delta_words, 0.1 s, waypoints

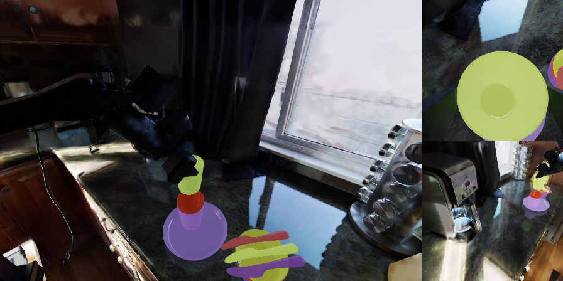R -57 250 349, 55 76 35, 53 0 -85, 74. Camera 478, 1 47 88, 100 -2 0

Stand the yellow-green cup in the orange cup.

R down 12 tipaway 0 close 6
